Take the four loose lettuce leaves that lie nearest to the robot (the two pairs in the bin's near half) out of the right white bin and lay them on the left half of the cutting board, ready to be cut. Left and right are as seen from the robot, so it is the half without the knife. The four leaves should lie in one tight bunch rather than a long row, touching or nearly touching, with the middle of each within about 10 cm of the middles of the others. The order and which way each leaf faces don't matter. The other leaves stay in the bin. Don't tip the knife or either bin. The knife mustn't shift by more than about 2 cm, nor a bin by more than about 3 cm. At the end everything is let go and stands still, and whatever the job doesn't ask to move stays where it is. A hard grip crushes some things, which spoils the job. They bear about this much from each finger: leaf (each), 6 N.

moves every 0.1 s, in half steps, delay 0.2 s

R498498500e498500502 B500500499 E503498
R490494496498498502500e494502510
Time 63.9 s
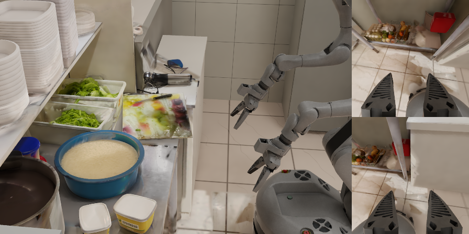C531 R573819766446584498496500600119e695718759 L580825650451587498497501600119e697718643 E500536

R478486492496496502500e488504520
R464478488494494504500e478504530
R456472488492492504500e472504538
R454466488492492502500e466504548
R450458486492490502500e460502558
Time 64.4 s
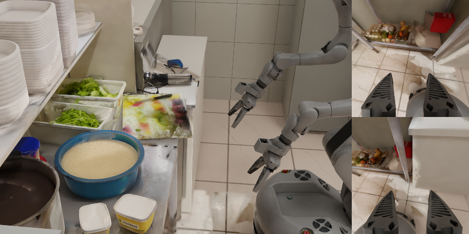C531 R569816765444583493494504600119e693718764 L580825650451587498497501600119e697718643 E500536

R446452494492488502500e456498564
R446446500492488502500e450494570
R450440500492486502500e448488576
R456436506492486500500e445480582
R460432512492486498500e441472584
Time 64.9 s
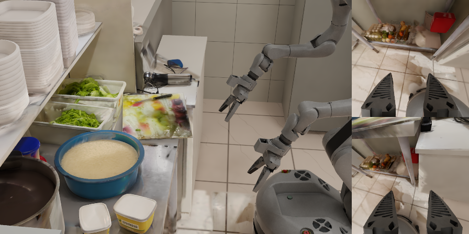C531 R557805760445581480484514598119e682718778 L580825650451587498497501600119e697718643 E500536

R466428520494488496500e439464584
R472422524494488494500e441456586
R478418534496490494500e445446586
R484412540496492494500e451440584
R492410544496492492500e457434580
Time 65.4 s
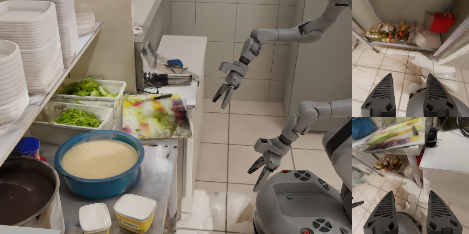C531 R550787760451580466474524593119e669709799 L580825650451587498497501600119e697718643 E500536

R498408548496494492500e461428576
R502404548496496492500e470424572
R506402550496498492500e476422566
R508402552496502492500e482420560
R512402548496502492500e490422554
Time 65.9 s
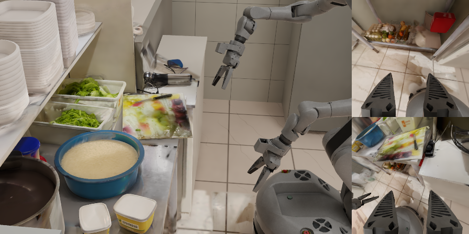C531 R551765767460581457470533590119e660693817 L580825650451587498497501600119e697718643 E500536

R514406546496502494500e494424546
R514408540496504496500e500430540
R516416532494504494500e504436534
R516426528496504494500e504442526
R510430524496504498500e506452522
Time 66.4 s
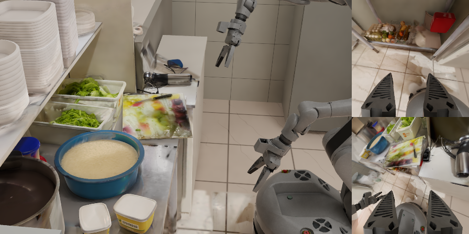C531 R555741776464580453474540588119e658675829 L580825650451587498497501600119e697718643 E500536

R510446520498502498500e508462516
R510462514498502498500e506472512
R504472506e506482508
R502488504e504492504
R500496500
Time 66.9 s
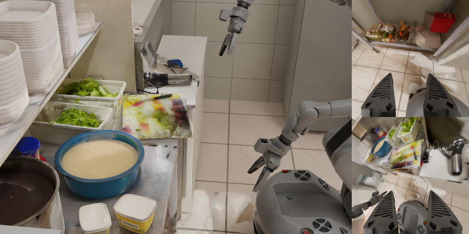C531 R558728780465580451478544587119e659665834 L580825650451587498497501600119e697718643 E500536

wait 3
B505500503
B510501506
B515501509
B519501510
B521501511
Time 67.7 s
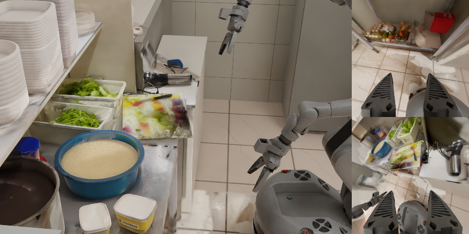C531 R557727780465580451478544587119e658664834 L580825649451587497497501600119e696718643 E500536

B522501511
B522502511
B522502511
B522502511
B522502511
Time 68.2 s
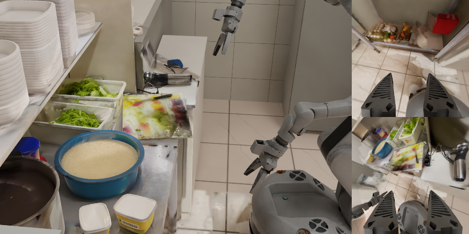C531 R550727776466580450475544586119e649664833 L576825647451587496494501600119e692718643 E500536

B522502512
B522503512
B522503512
B522503511
B521503511
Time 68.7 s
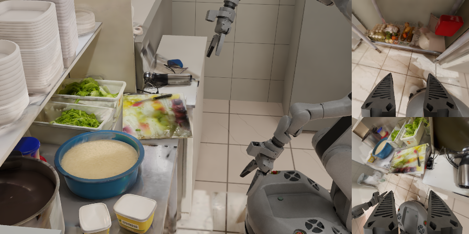C531 R542727772468580449473544586119e640664831 L571825643452587495491501600119e688718643 E500536

B521502511
B521502511
B522502511
B522503511
B522503511
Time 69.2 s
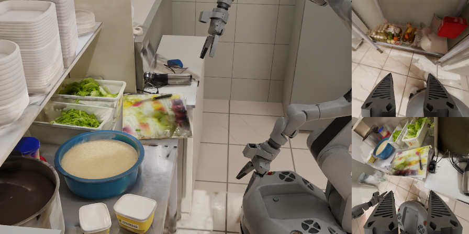C531 R534727767469580448470544585119e630664830 L567825639452587493488501599119e683718643 E500536

B522503511
B522503512
B522502512
B522502511
B522502511
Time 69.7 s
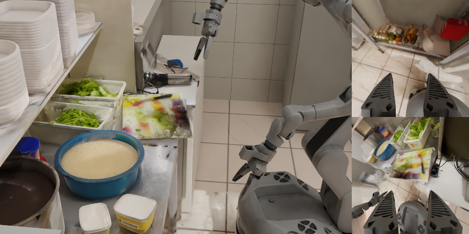C531 R526727762471580447468544584119e621664828 L563825636452587492486501599119e679718642 E500536

B522502511
B522503511
B522503511
B522503511
B522503511
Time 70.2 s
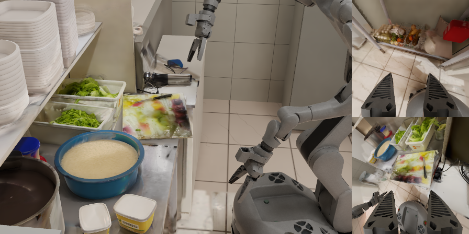C531 R518727758472580446466544583119e611664825 L558825632452587491483501599119e675718642 E500536

B522502512
B522502512
B522502512
B522502511
B522502511
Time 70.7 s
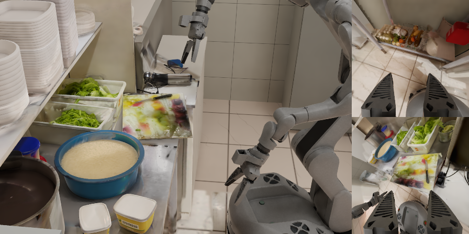C531 R511727752474580446463544582119e602664823 L554825628452587489480501598119e670718641 E500536

B522503511
B522503511
B522503511
B522502511
B522502511
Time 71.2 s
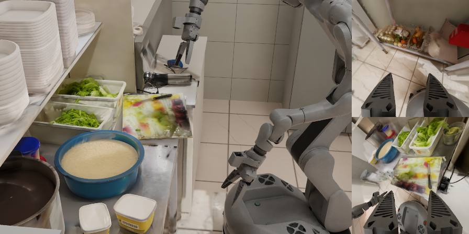C531 R503727747475580445461544581119e592664820 L551825624453587488477501597119e666718640 E500536

B522502511
B522502512
B522502512
B522502511
B522502511
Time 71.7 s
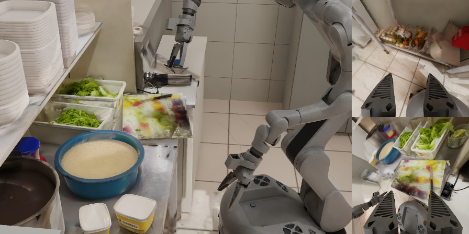C531 R496727741477580444459544580119e583664817 L547825619453587487475501597119e662718639 E500536

B522503511
B522503511
B522503511
B522502511
B522502511
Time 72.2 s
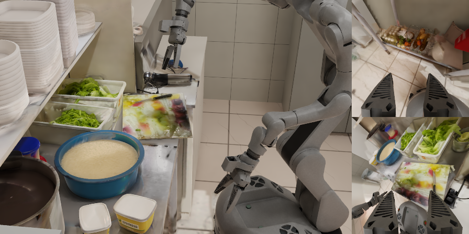C531 R489727736478580444457544579119e574664813 L543825615453587485472501596119e658718638 E500536

B522502512
B522502512
B522502512
B522502511
B522502511
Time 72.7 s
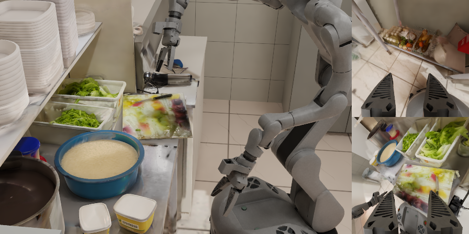C531 R482727730480580443454544578119e565664810 L540825611454587484469501595119e653718637 E500536

B522502511
B522502511
B522502511
B522502511
B522502511
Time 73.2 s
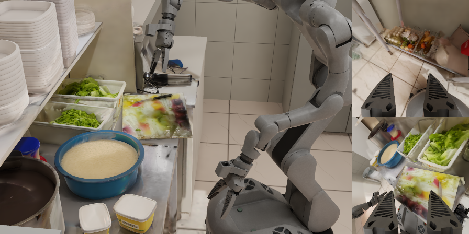C531 R476727724482580443452544576119e556664806 L536825606454587483467501594119e649718635 E500536

B522502512
B522502512
B522502512
B522502511
B522502511
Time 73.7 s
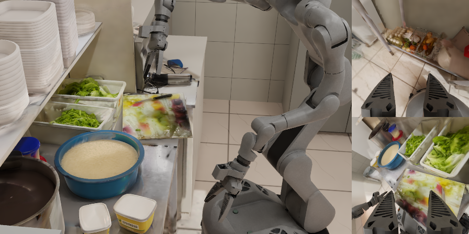C531 R469727717483580442450544575119e547664802 L533825602455587482464501593119e645718634 E500536

B523502511
B523502511
B523502511
B522502511
B522502511
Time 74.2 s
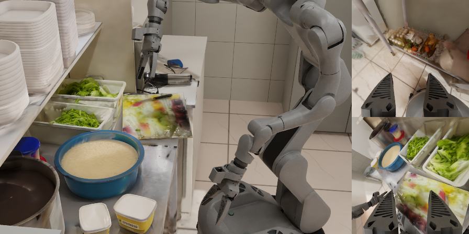C531 R463727711485580442448544573119e538664797 L530825597455587480461501592119e641718632 E500536

B522502512
B522502512
B522502512
B517502508
B512502505
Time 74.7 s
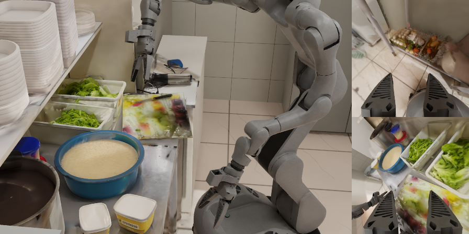C531 R457727704487580441446544572119e530664793 L527825592456587479459501591119e637718631 E500536

B508502502
hold
hold
hold
hold
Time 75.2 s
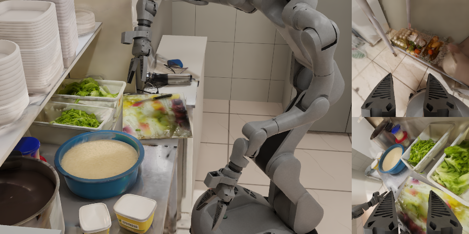C531 R454727701487580441445544571119e525664790 L525825590456587479458501591119e635718630 E500536

hold
R498500499e500500500
R490500493499502502500e498498499
R478498486500504504500e496498498
R463496480499508506500e492496494
R451490472500510511500e490494493
R444490469500512511500e488492493
R439490469500514511500e484488491
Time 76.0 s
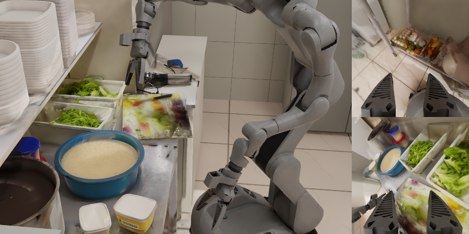C531 R450729699484580443447542574119e524664790 L525825590456587479458501591119e635718630 E500536

R431482472501518512500e484486491
R431480479503522512500e484482491
R432480486504524511500e484480491
R434484497505524509500e484478491
R436484507508526508500e485476494
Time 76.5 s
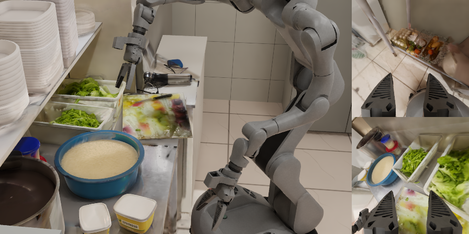C531 R438731694471581449457536583119e521661788 L525825590456587479458501591119e635718630 E500536

R442484518508530506500e487474494
R449484528508530506500e490472498
R457488538509530504500e492472499
R465490546511530500500e492474499
R471490551511528500500e495474498
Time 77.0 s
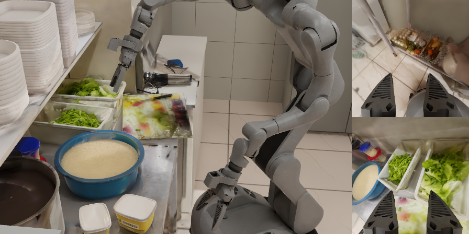C531 R427735700460585466478527594119e518656786 L525825590456587479458501591119e635718630 E500536

R480492550511526500500e496476500
R486492546509524500500e497480501
R491490540507520499500e497484501
R495492531504514500500e499486502
R495494517502508501500e500492500
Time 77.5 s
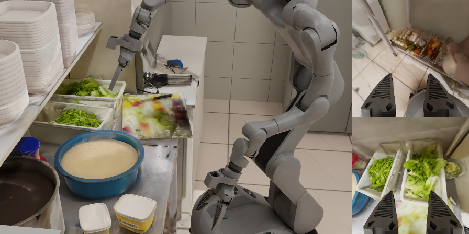C531 R425737713457589485500516599119e517651786 L525825590456587479458501591119e635718630 E500536

R492492508e498496499
R497496503
R497498503
hold
hold
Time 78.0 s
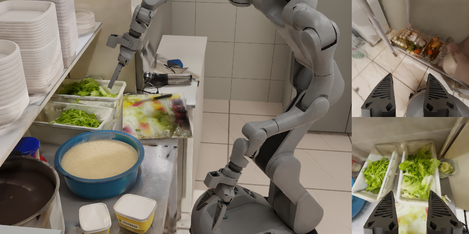C531 R424736716456589489504515599119e517650787 L525825590456587479458501591119e635718630 E500536

hold
R494510499500502500460
R490520498500502500460
R492528494500500500460
R491532496502500501483
R490532498502500501493
R489532495e488496488
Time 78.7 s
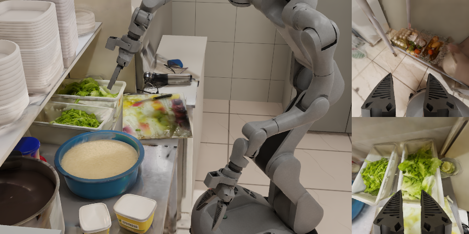C531 R423739716456589489506515599060e516650785 L525825590456587479458501591119e635718630 E500536

R490530498e488492488
R478510490
R480514491
R486524498
R491528500
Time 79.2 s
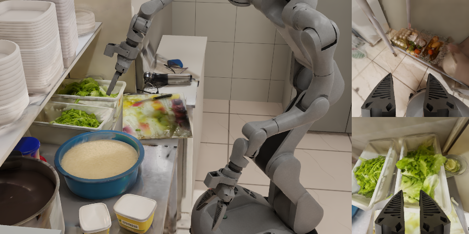C531 R420746715456589489506515599056e514650783 L525825590456587479458501591119e635718630 E500536

R491526500
R493524501
R494522504
R495520502e492494492
R495520502e492494492
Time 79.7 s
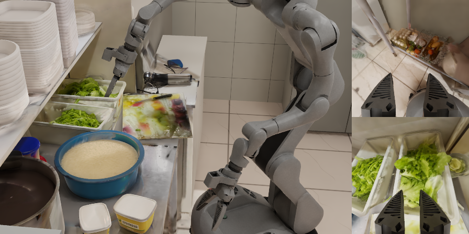C531 R418751714456589489506515599056e513651781 L525825590456587479458501591119e635718630 E500536

R485502494
R491506496
R496510500
R497514501
R497514501
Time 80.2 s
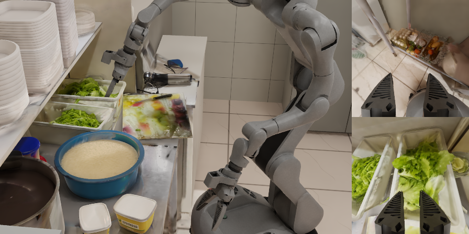C531 R417755714456589489506515599056e512651779 L525825590456587479458501591119e635718630 E500536

R497514501
R499510502
R499506502
R499504502500498500493
R499504502500498500493
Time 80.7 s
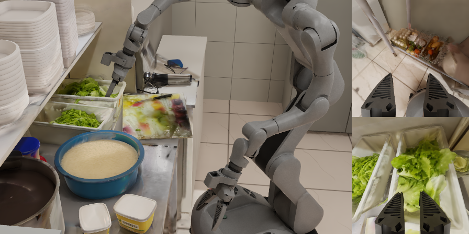C531 R416757714456589489506515599056e511652779 L525825590456587479458501591119e635718630 E500536

R501506503
R504504502
R502504501
hold
R502500501
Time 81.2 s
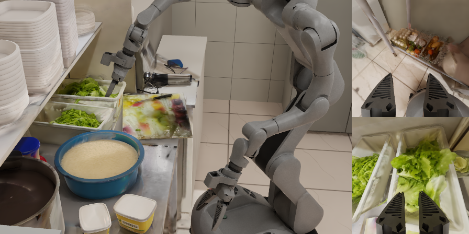C531 R416757715456589489505515599049e511652779 L525825590456587479458501591119e635718630 E500536

hold
R500494500
R500490500
R500478500
R499468497
R495464496e497478501
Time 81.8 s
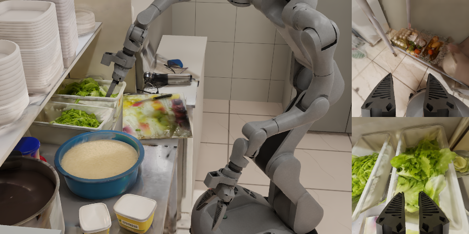C531 R417757715457589489505514599049e511651779 L525825590456587479458501591119e635718630 E500536

R496462494e497476501
R493456490
R497456492
R502468496
R500466496
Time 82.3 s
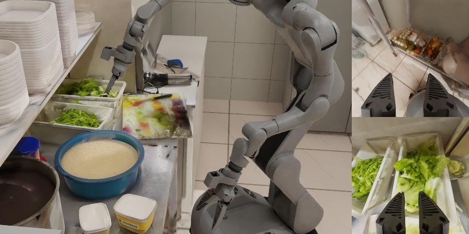C531 R417750715456589490505514599049e512648780 L525825590456587479458501591119e635718630 E500536

R500462496500500500500
R498458495
R497464492
R498464495500500500500e498476499
R500462496e496472498
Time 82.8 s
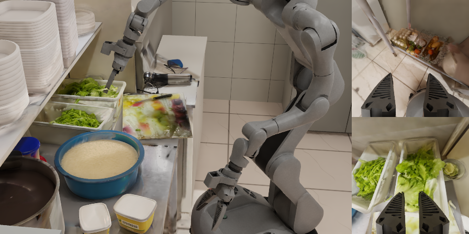C531 R418744716457590490505513599049e512645781 L525825590456587479458501591119e635718630 E500536

R495452491501498503500
R495460491
R502468495
R502466496500500500500
R502462496502498501500e497472497
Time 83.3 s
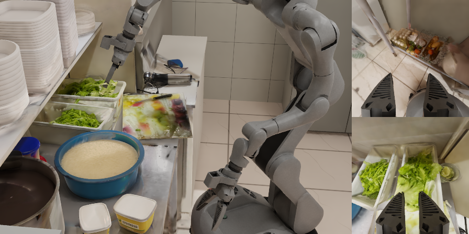C531 R418737716457590492504511599049e512641781 L525825590456587479458501591119e635718630 E500536

R499464493e497470497
R492466488
R494480489
R501494494
R501496494
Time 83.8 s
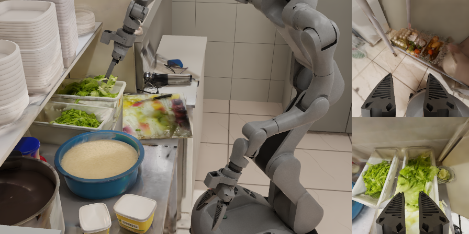C531 R418731717456590493503509600049e512637781 L525825590456587479458501591119e635718630 E500536

R501496494
R501496494
R500496496
R501498498
R501498498
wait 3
R514500484501494498500e499494497
R551500444501480498500e500482500
R600502400501464498500e504466502
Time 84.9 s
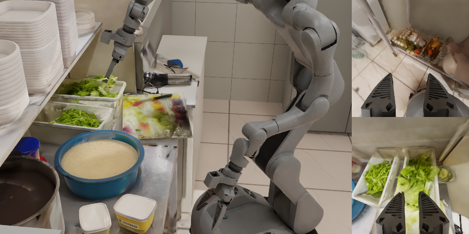C531 R419731715457590492502510599049e512636782 L525825590456587479458501591119e635718630 E500536

R634498384501454498500e507454505
R647492394499452497500e508450506
R636490420499460497500e510456507
R589488452498474499500e508470506
R532488477499488502500e504486502
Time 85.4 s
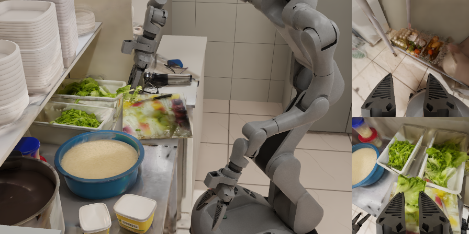C531 R451735694467592480471510595049e513629782 L525825590456587479458501591119e635718630 E500536

R499492493
R495496498
R494496499
R492496499
R492496499
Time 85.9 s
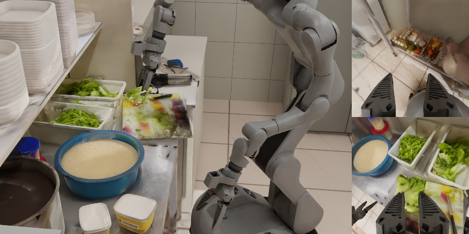C531 R459734690470592477463511592049e514626783 L525825590456587479458501591119e635718630 E500536

R494498499
hold
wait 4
R499512502
R500524500497500501500
R504532500495498502500
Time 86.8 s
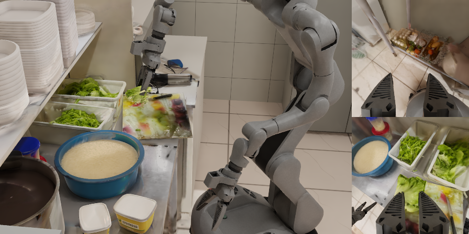C531 R458733690468592477463510592049e514626783 L525825590456587479458501591119e635718630 E500536

R510526502
R511526500
R507530499
R508536501498500499500
R505526502
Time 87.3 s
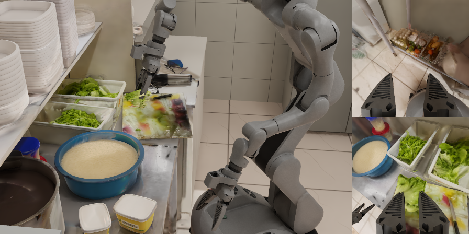C531 R457739690467591475462512592049e515629784 L525825590456587479458501591119e635718630 E500536

R508526501496500498500
R507530499496498500500
R510536502
R511526500
R511528500
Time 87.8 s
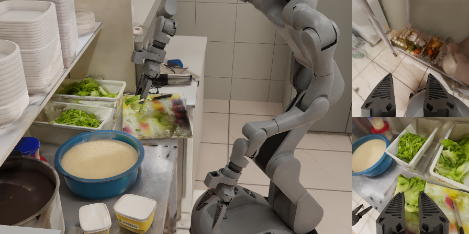C531 R457745690465590473462513591049e515632784 L525825590456587479458501591119e635718630 E500536

R506532501497498501500
R505536502
R510526502e497500497
R507526503e494498493
R503526499
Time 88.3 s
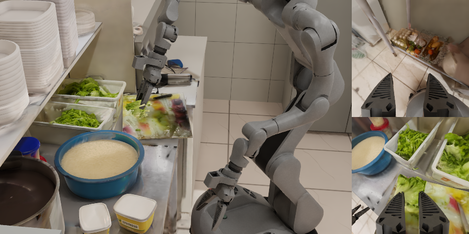C531 R457751690465589471461514591049e514634784 L525825590456587479458501591119e635718630 E500536

R504532502
R505526502
R505522502
R504524500
R504526500
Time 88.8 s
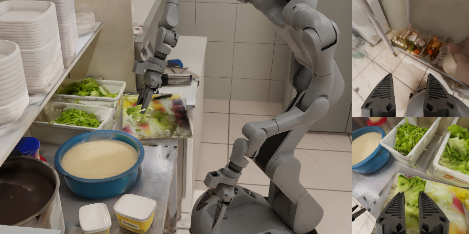C531 R457757690465589471461514591049e513635782 L525825590456587479458501591119e635718630 E500536

R504522500
R503516497
R502510496
R502506496
hold
